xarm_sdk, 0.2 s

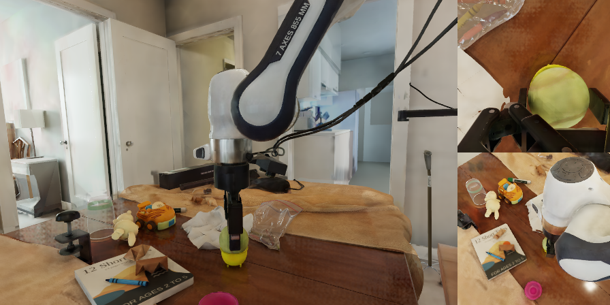R 499 147 53, 0 0 -100, -65 76 0, 70. Camera 200 554 297, 60 -80 -11, -80 -60 -3
arm.set_servo_cartesian([498.9, 146.7, 53.3, -179.9, 0.0, -139.6])
arm.set_gripper_position(660)

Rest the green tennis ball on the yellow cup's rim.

arm.set_servo_cartesian([497.3, 147.0, 55.3, -180.0, 0.0, -139.6])
arm.set_gripper_position(740)
